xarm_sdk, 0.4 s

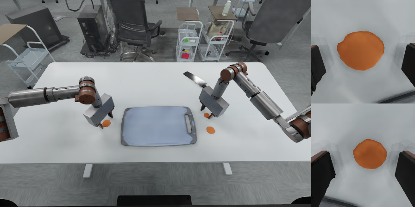R 622 -299 25, 0 1 -100, -87 -50 -1, 59. L 569 264 25, -1 0 -100, 87 -49 -1, 71. Base. Head 0 53. Camera 156 3 724, 60 -1 -80, -1 -100 1
right.set_servo_cartesian([621.8, -298.5, 24.6, -179.6, 0.7, -59.9])
right.set_gripper_position(691)
left.set_servo_cartesian([568.8, 263.9, 24.5, -179.4, 0.4, 60.5])
left.set_gripper_position(837)
base.move(0.0, 0.0, 0.0)
head.move(0.0, 53.0)

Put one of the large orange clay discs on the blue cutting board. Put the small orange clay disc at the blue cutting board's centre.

right.set_servo_cartesian([620.2, -302.6, 22.2, -179.6, 0.5, -59.9])
right.set_gripper_position(675)
left.set_servo_cartesian([569.3, 266.4, 22.5, -179.5, 0.3, 60.5])
left.set_gripper_position(850)
